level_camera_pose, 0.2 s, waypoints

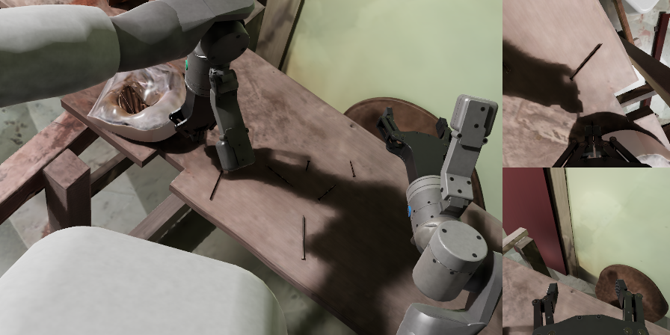R 357 700 502, 10 30 95, 99 1 -11, 72. L 61 846 537, 0 100 0, -90 0 -44, 1. Camera 876, 15 86 49, 98 -17 0
R589675376510530595599501489072 L515711384500600500410500456001

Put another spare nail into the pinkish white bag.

L510701387501600499410500456000
